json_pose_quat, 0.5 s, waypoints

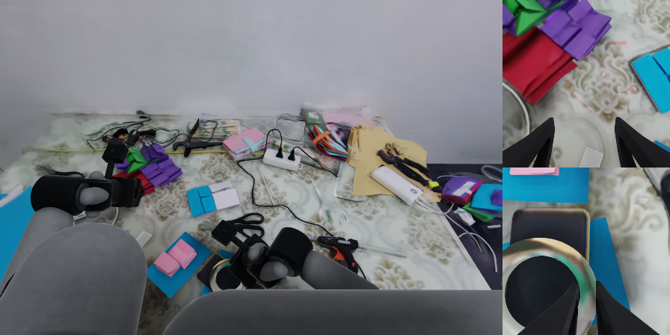R 326 91 41, 27 41 -87, 84 -55 0, 14. L 474 369 145, 65 -5 -76, -9 -100 0, 50. Base. Camera 63 60 654, 70 0 -72, 0 -100 1
{"right": {"position": [0.326, 0.091, 0.041], "rotation": [0.122, -0.851, -0.458, -0.225], "gripper": 0.014}, "left": {"position": [0.474, 0.369, 0.145], "rotation": [0.014, 0.937, -0.041, 0.346], "gripper": 0.050}, "base": [0.000, 0.000, 0.000]}

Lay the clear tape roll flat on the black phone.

{"right": {"position": [0.322, 0.091, 0.031], "rotation": [0.122, -0.850, -0.461, -0.222], "gripper": 0.000}, "left": {"gripper": 0.052}}
